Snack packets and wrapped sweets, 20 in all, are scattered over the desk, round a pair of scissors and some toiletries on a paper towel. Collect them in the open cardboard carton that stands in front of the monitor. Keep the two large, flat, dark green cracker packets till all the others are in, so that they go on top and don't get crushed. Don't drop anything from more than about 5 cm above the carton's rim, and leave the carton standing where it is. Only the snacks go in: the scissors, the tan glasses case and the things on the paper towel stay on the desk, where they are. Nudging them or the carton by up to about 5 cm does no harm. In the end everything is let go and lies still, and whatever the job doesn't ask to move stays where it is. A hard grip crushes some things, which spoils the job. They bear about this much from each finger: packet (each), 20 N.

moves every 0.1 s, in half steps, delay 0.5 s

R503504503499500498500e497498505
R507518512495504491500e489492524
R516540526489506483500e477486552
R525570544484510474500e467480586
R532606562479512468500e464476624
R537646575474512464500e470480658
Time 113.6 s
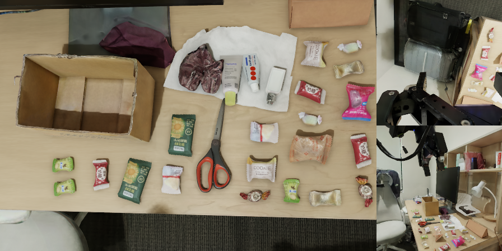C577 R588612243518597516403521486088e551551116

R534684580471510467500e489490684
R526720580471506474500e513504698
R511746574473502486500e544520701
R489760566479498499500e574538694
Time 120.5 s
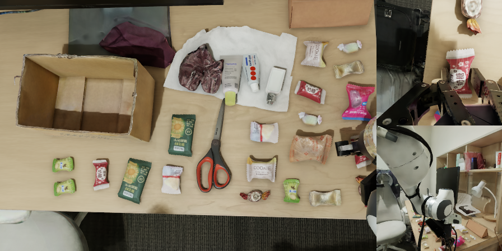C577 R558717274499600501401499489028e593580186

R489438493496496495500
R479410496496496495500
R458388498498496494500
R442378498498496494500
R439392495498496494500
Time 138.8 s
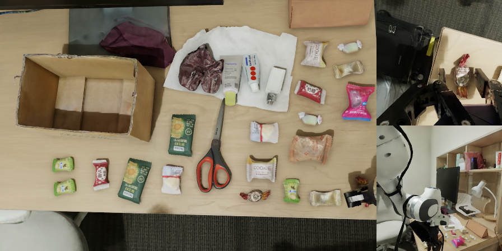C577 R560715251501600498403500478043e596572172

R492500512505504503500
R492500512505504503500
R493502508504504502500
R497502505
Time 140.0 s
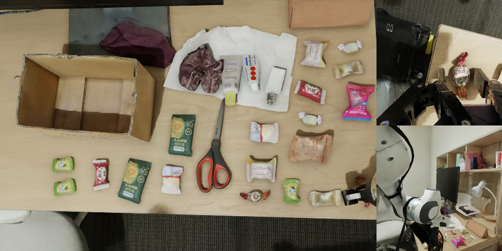C577 R559716252500600500402499479043e597574173

R502500499500500500477
R502500499500500500480
R500500500500500500490
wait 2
R500488500
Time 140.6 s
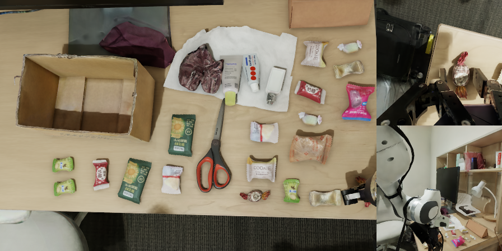C577 R559716252500600500402500480031e597574173

R498478501
R490456503
R483438504
R467416506
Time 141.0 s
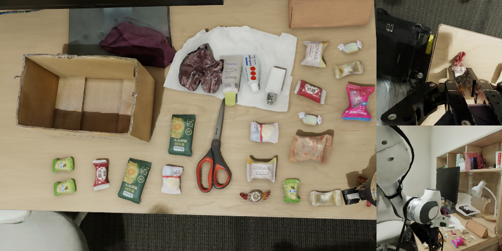C577 R559716252500600500402500480020e597573173

R456404502496498495500
R449402500495496494500
R448404499495494494500
R458420495494494492500
R471432495495496494500
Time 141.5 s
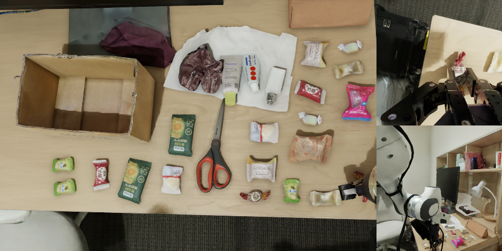C577 R555710256497600502402497481020e595572172

R485450494495496494500
R493460495493498495500
R504472492493498495500
R510480490495498497500
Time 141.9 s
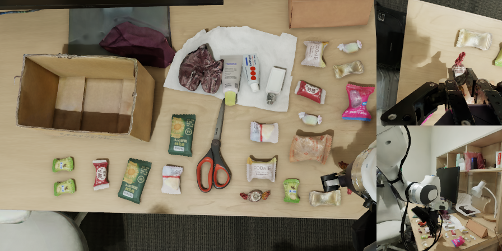C577 R544697259497600503402497481020e591567169

R514486489495498497500
R516488487495498497500
R513488487495498497500
R513488487495498497500
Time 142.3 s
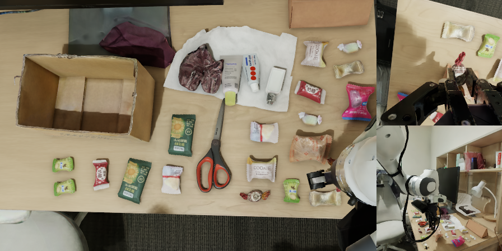C577 R539691260498600503402498480020e589565168

R511490488495498497500
R509494492
R506496495
hold
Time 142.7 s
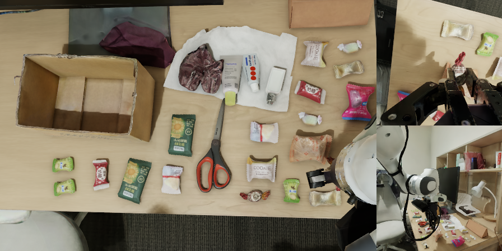C577 R539691260498600503402498481020e588564168

hold
hold
hold
hold
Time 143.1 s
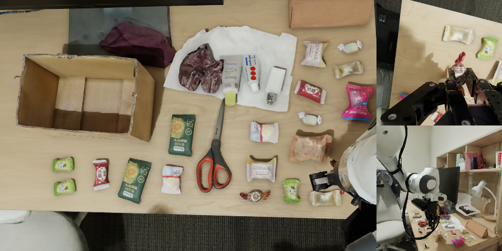C577 R541690258499600500402499480020e588564167

hold
R495500507e501504504
R483490524503498500500e503506513
R465476549507496502500e501514527
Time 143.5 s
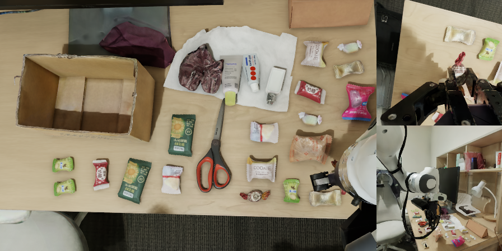C577 R541689259500600500402500480020e587563167

R437460579510496502500e499522547
R410446606511496504500e497532569
R386438623511496507500e495546589
R365436635509500508500e487558608
R349440637509502511500e477570621
R333448634506504511500e463580633
R321460626502504512500e445590639
R311476613499506511500e426598641
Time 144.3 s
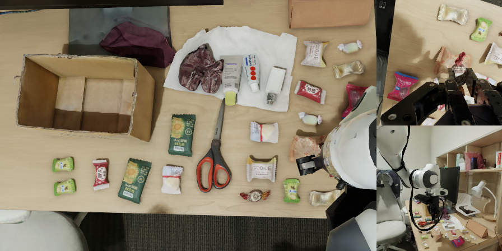C577 R528679273499600508403501474020e583565175

R305494598495508509500e406604638
R304514581492512506500e385610628
R304534563490512503500e368612617
R310552545487514500500e354614600
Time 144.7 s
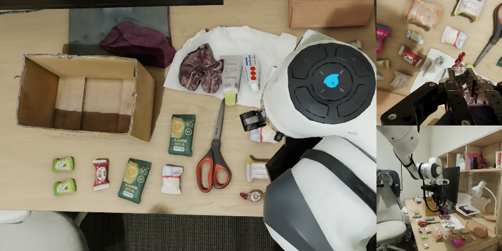C577 R506667288495599513404498472020e577570187

R319568527487514497500e348612582
R336578514488514494500e347608562
R355584501488514492500e351604545
R378588495488516489500e362596529
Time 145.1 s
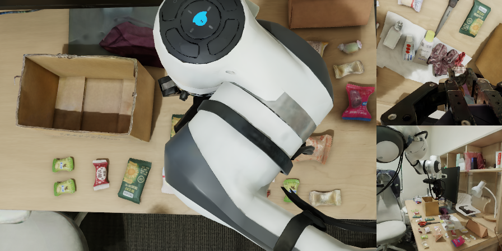C577 R475660298490599513404494471020e562580201

R401586492490516488500e379586518
R429582495493514488500e401576511
R459576500494512489500e429562508
R486570508495512491500e455550508
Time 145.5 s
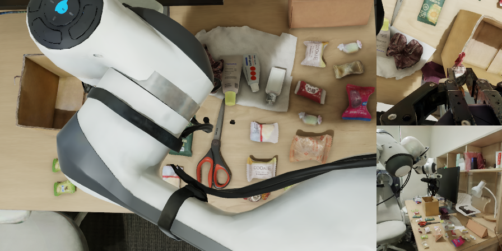C577 R447662298490599509404493473020e543590210

R506564513497512493500
R514562514498512491500
R516562510497510490500
R513562507497510490500
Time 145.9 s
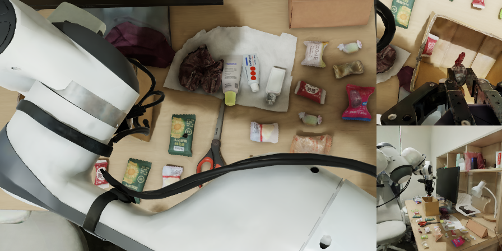C577 R431666294492599507404494474020e529597211

R512564506497508490500
R505556503499508493500
R501540502499506496500
R498518501
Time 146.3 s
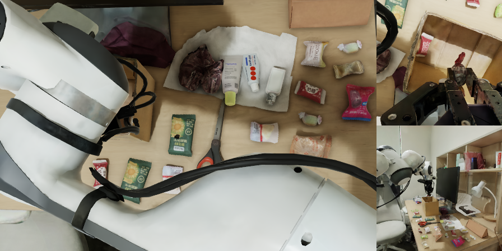C577 R431666295491599506403493476020e526599212

R500498503
R501488504
R501488502
R502492499
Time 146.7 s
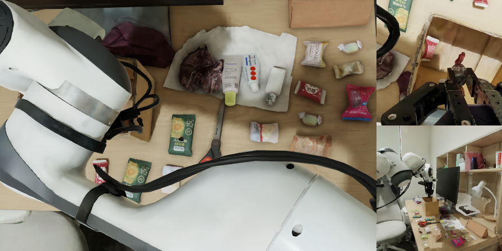C577 R432674295496600505402497479020e525601212

R502496496
R503496495
R503496495
R503496495
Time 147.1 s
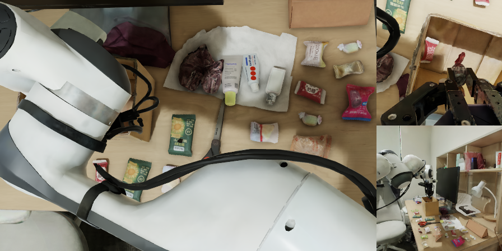C577 R432674296496600505402497481020e524603212

R503498495
R503500495
R503502495
R503502495
R503502497
R504502499
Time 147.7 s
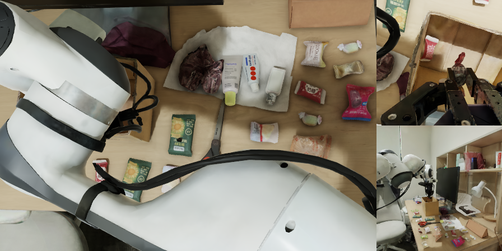C577 R432673296496600506402497480020e524603212

R504500499
hold
hold
hold
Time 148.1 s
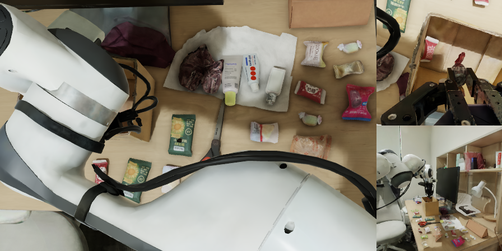C577 R432674296496600505402497480020e524602212

hold
hold
hold
hold
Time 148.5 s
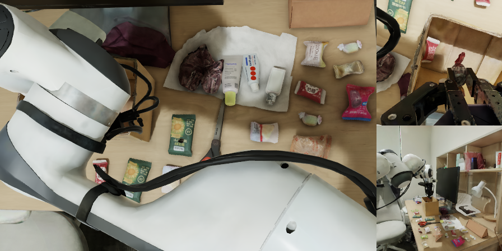C577 R433674296496600505402498480020e525602212

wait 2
R497500503500500500540
R497498503500500500540
R517498502500500500540
R535496502500500500537
R565496504500502500528
R585498503498506501519
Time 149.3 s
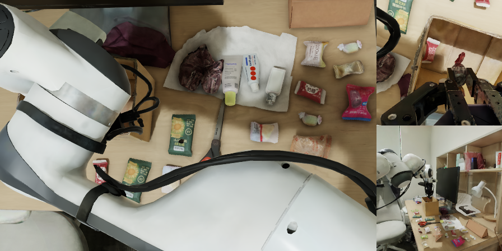C577 R432674295496600505402497480023e525602212

R584498499500506503510
R587500497500508503500
R586502492501508502500
R582502490501508502500
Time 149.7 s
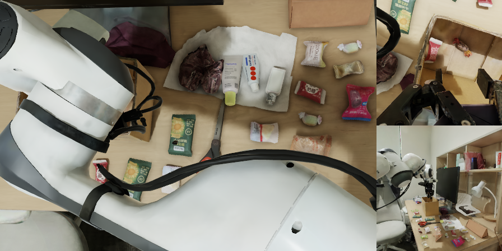C577 R436674296497600505402498480060e528600213

R583504492503510500500
R583504492503510500500
R582506493503510500500
R582510493501510502500
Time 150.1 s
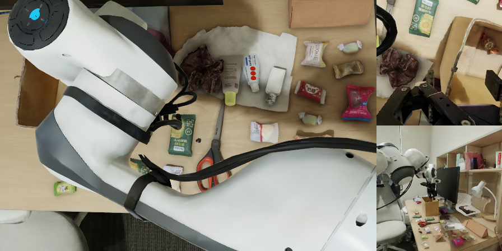C577 R451674297497600503401498484070e540596213

R582512496503510503500
R577514497503510503500
R576514498504510502500
R576514498504510502500
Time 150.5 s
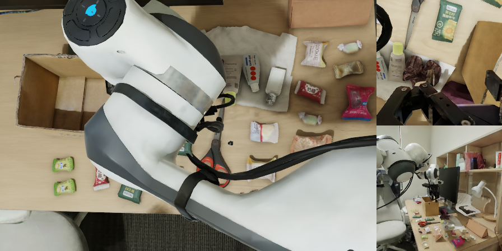C577 R467676297498600502401499488070e552592211

R571512499504510502500
R574512502504510502500
R575510504504510502500
R573510505506508501500
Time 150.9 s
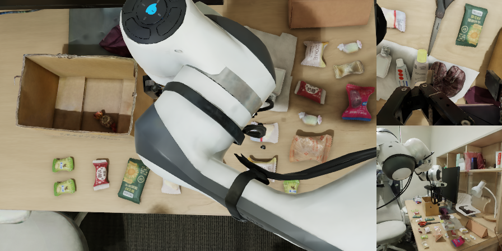C577 R480680297499600501400499493070e560590209

R575510507507508502500
R576510508507508502500
R576510511507506499500
R578512514507506499500
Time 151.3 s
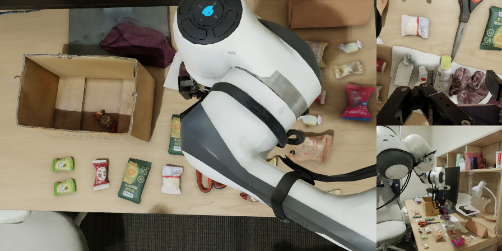C577 R495685296499600499400499499070e569589206

R579512516509504498500
R578512517509502498500
R580512520509502498500
R582512522509502498500
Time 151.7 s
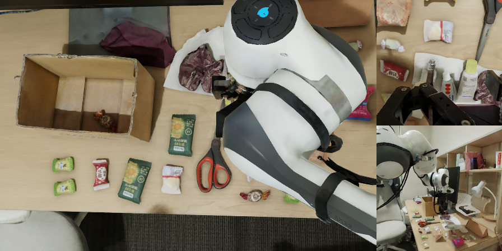C577 R507689295498600497400498504070e576589204

R580512523510502497500
R582512522510500497500
R582514522509500495500
R579512521507500497500
